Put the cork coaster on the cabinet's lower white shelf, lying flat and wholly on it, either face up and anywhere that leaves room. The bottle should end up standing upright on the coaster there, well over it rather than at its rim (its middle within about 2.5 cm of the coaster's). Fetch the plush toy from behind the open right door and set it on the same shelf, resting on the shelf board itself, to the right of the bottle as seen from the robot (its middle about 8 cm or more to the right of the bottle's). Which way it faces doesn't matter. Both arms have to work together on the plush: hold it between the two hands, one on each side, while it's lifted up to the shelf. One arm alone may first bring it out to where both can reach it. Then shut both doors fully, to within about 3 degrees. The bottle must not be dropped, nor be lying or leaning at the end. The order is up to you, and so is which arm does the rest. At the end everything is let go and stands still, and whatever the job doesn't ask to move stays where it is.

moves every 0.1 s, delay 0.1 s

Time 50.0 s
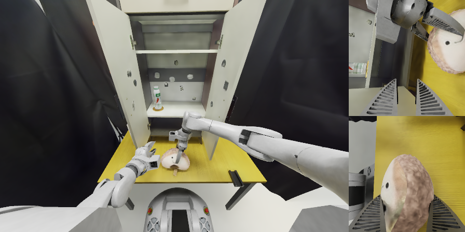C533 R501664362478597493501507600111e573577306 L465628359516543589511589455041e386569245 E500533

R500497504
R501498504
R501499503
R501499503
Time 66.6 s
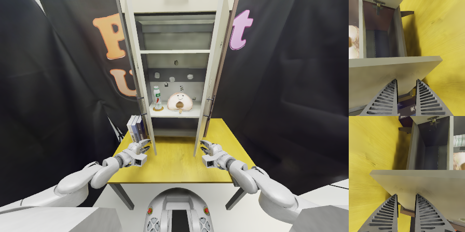C533 R543636368474545586487411543040e618578231 L456636371534544583484590459041e381555242 E500533

R461490530502496501500 L539487530503504499500
R464491533502495501500 L536487535502504500500
R467492536502495501500 L535488536502505499500
R471493537501496501500 L531488538503505499500
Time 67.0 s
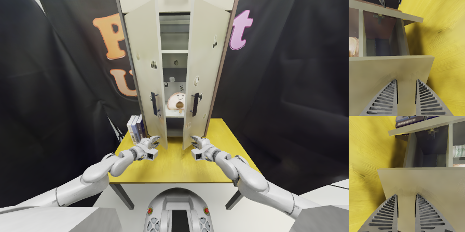C533 R527635380468544584484410541040e608590242 L474635382540543581482590461041e386568252 E500533

R474493538501496501500 L528491538502504499500
R479493535501496501500 L523492536501504500500
R482494532501496501500 L520491533502504500500
R486496527501497501500 L515492529502503500500
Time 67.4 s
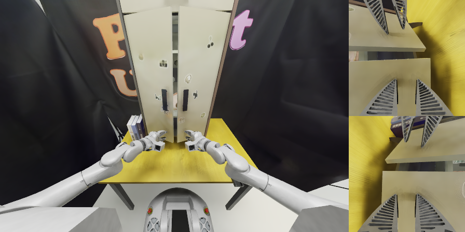C533 R519634391463544582482410540040e602594252 L482634393545543579480590462041e391574261 E500533

R490497524 L512494526
R492497521500498501500 L509496523501502499500
R493497520 L508496521
R495498515 L506497516
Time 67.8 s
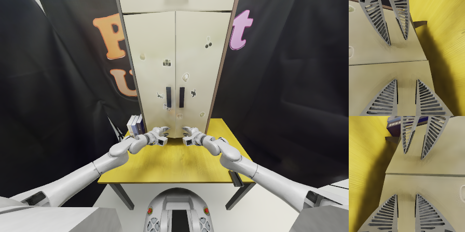C533 R515634401461543581481410539040e598595261 L487633403547542578478591464041e395576268 E500533

R496498510500499500500 L506497511500501499500
R500498497 L500498498
R505497487 L494497488
R514497470 L485496472
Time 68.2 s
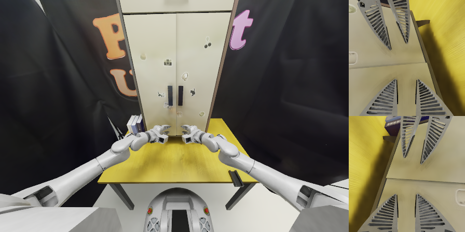C533 R514632402459542581480409538040e598595262 L487632404548541577478591465041e395576269 E500533

R521497459 L478495462
R522498453 L476498455
R522499452 L476501453
R518501462 L482504462
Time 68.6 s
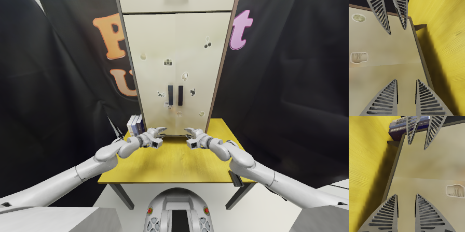C533 R521628386459542581481409537040e608590250 L479627389549540578479592467041e387567258 E500533

R513504471 L487507471
R508503485 L492504486
R504503494 L496504494
R503501500 L498501500
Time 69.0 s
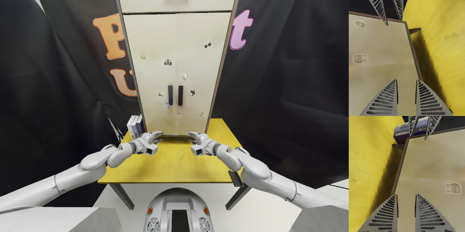C533 R524628379459543581480410538040e614586244 L476628381549541577478591465041e383561253 E500533

R503500500 L498500501
R503500500 L498500501
R503501500 L498499501
hold
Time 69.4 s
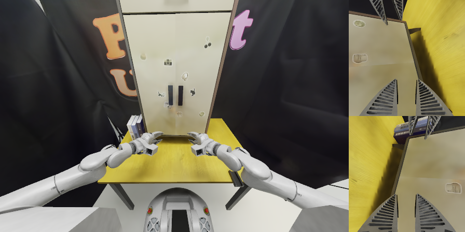C533 R524628379459543581480410538040e614585244 L476628381549541577478591465041e383561253 E500533

hold
hold
hold
hold
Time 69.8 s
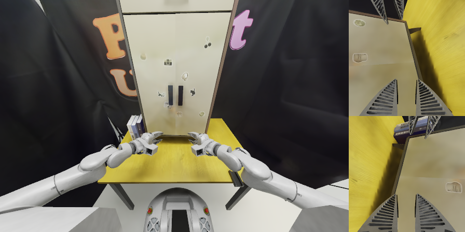C533 R525629379460543581481410539040e614585244 L475628381548541577479591465041e383561253 E500533

hold
hold
hold
hold
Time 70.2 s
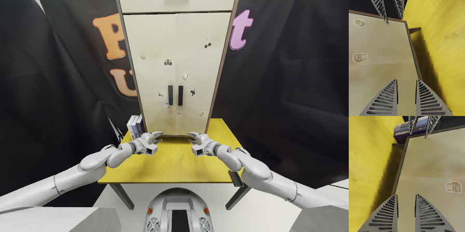C533 R525629379460543581481410539040e614585243 L475628381548541577479591465041e383561253 E500533

hold
hold
hold
hold
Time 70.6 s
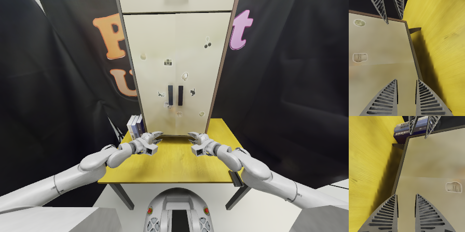C533 R525629379460543581481410539040e614585243 L475628381548541577479591465041e383561253 E500533

done
